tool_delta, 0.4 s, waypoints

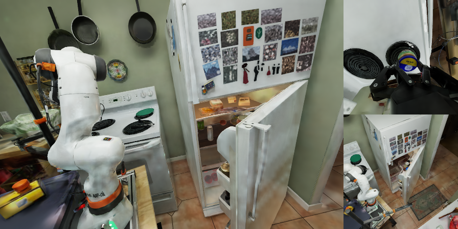R -724 333 877, -18 98 4, -28 -1 -96, 64. Camera 439, -6 36 93, 99 16 0

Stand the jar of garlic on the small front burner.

R487494494501498501459
